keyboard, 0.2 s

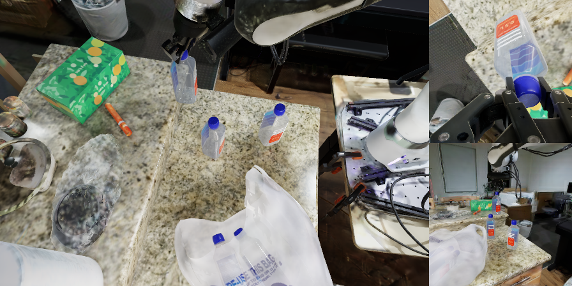R -74 502 489, -26 95 19, -62 -1 -78, 31. Camera 808, 1 90 44, 100 -1 0

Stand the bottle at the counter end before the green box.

> a18 f2 w5 q1 x31
